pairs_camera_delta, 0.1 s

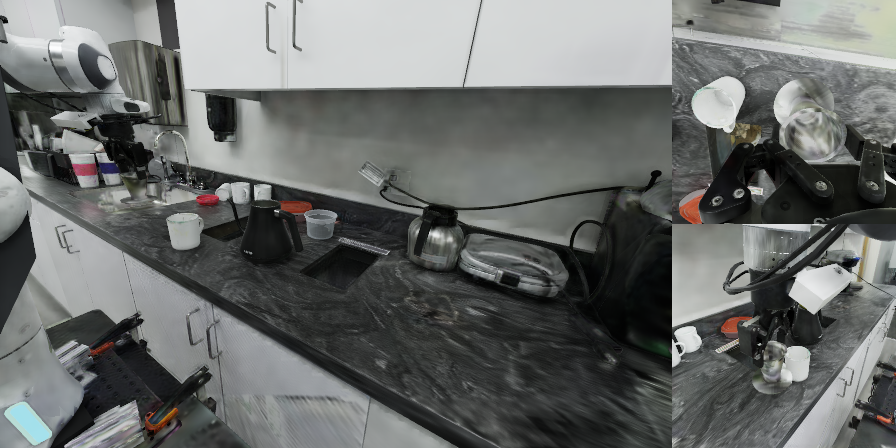R -591 -141 752, -1 88 47, -91 -20 36, 72. Camera 362, 7 -94 -34

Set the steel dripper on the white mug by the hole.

position x=+43 y=+2 z=-16 rotation rx=-0.6 ry=-1.5 rz=+0.0 grip=-10
